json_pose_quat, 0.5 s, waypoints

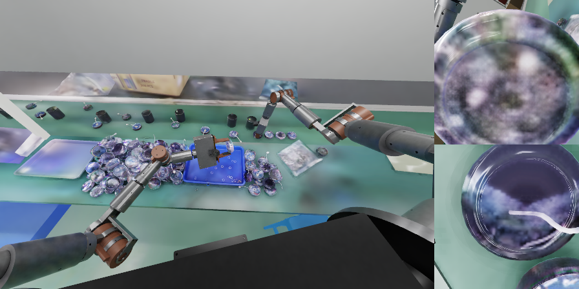R 764 -427 43, 11 2 -99, 80 -59 8, 72. L 558 -146 211, 6 -100 1, -51 -4 -86, 63. Base. Head -11 52. Camera 154 -15 755, 61 -13 -78, -20 -98 0
{"right": {"position": [0.764, -0.427, 0.043], "rotation": [0.018, 0.890, 0.453, 0.054], "gripper": 0.072}, "left": {"position": [0.558, -0.146, 0.211], "rotation": [0.164, 0.207, -0.673, 0.691], "gripper": 0.063}, "base": [0.000, 0.000, 0.000], "head": [-0.200, 0.900]}

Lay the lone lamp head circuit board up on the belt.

{"right": {"position": [0.719, -0.375, 0.106], "rotation": [-0.162, 0.863, 0.457, 0.139]}, "left": {"gripper": 0.023}, "base": [0.000, 0.000, 0.001], "head": [-0.200, 0.898]}
